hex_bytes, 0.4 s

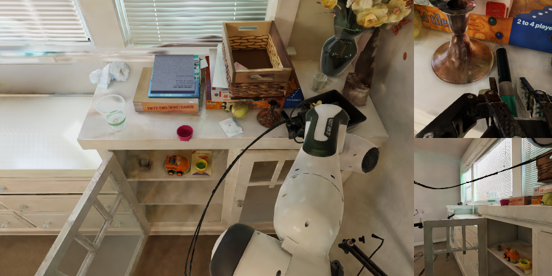R 312 738 632, -27 53 80, 95 0 33, 32. Camera 1143, 0 79 61, 100 0 0

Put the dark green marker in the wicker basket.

7FF8027FB800800800A68
